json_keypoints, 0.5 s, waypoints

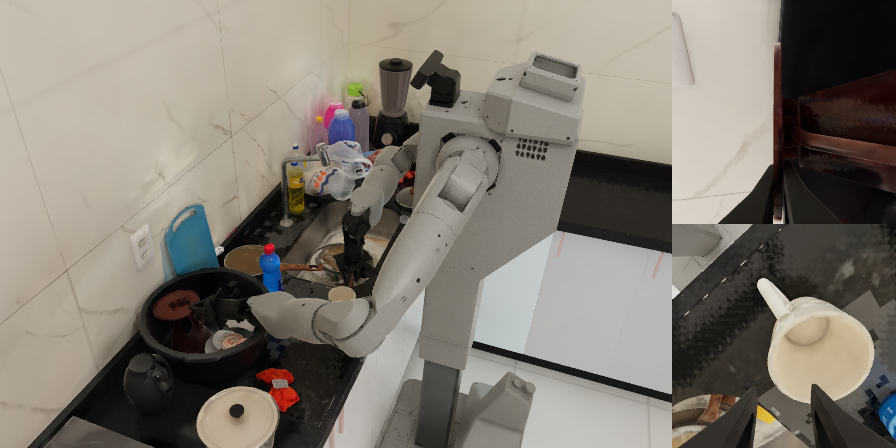R 299 134 315, 2 6 -100, 61 79 6, 34. L 662 449 344, 98 11 -17, -17 -2 -99, 6. Camera -195 1475 1504, 31 -76 -56, -93 -38 0
{"right": {"points": [297.2, 126.9, 434.6, 283.0, 113.2, 313.2, 315.5, 155.7, 316.5]}, "left": {"points": [544.1, 435.5, 364.4, 659.5, 448.2, 331.6, 663.8, 448.9, 356.8]}}

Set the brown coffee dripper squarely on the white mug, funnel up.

{"right": {"points": [312.7, 5.8, 511.5, 290.9, 20.5, 391.3, 329.3, 57.1, 400.9]}, "left": {"points": [542.9, 396.6, 394.8, 661.5, 409.5, 378.9, 662.5, 409.8, 398.9]}}
